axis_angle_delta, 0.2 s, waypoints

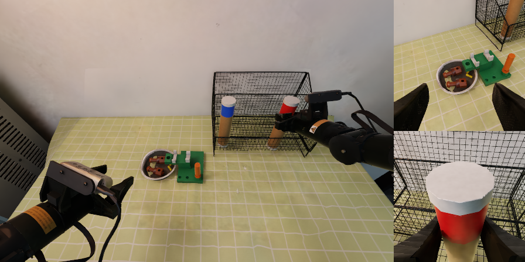R 421 -250 190, 88 13 -45, 14 -99 -1, 41. L 202 216 209, 82 -30 -49, -38 -92 -6, 68. Camera 20 22 548, 69 2 -73, 1 -100 -2

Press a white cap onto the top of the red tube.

right position: 0.2 0.3 -0.6; rotation: -0.02 -0.99 0.13 3.5; gripper: 0.0
left position: 0.0 0.0 0.0; rotation: -0.52 -0.03 0.85 0.5; gripper: 6.8
